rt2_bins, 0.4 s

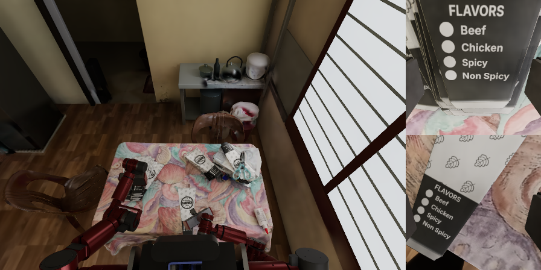R 324 -6 56, 27 25 -93, 51 -85 -8, 78. L 523 355 57, -3 2 -100, 5 -100 -2, 73. Camera -53 -28 1258, 64 -3 -76, -2 -100 2

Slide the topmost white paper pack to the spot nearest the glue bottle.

0 100 152 103 102 170 83 1 128 128 128 128 128 128 21
